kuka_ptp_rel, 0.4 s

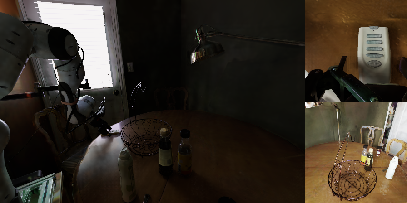R joints 42 35 16 -117 -84 137 -37, 399 459 16, 61 -11 -79, -27 -96 -7, 84. Camera 233 -406 466, 51 82 -27, 84 -54 -5

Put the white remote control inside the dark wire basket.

GRIP(83.6)
